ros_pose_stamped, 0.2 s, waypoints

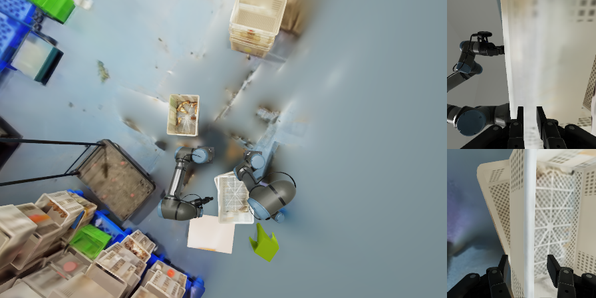R -405 -296 404, -4 40 -92, -10 91 40, 57. L -455 135 333, 36 -93 0, 0 0 -100, 21. Camera 85 6 1641, -1 4 -100, 9 -100 -4
right_pose: {position: {x: -0.4050, y: -0.2961, z: 0.4045}, orientation: {x: 0.054, y: -0.978, z: -0.203, w: 0.010}}
right_gripper: {position: 0.0568}
left_pose: {position: {x: -0.4551, y: 0.1355, z: 0.3327}, orientation: {x: -0.130, y: 0.695, z: -0.695, w: 0.133}}
left_gripper: {position: 0.0205}

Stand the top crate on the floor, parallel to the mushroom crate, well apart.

right_pose: {position: {x: -0.4092, y: -0.2835, z: 0.3709}, orientation: {x: 0.054, y: -0.978, z: -0.203, w: 0.010}}
right_gripper: {position: 0.0565}
left_pose: {position: {x: -0.4551, y: 0.1354, z: 0.3328}, orientation: {x: -0.130, y: 0.695, z: -0.695, w: 0.133}}
left_gripper: {position: 0.0203}
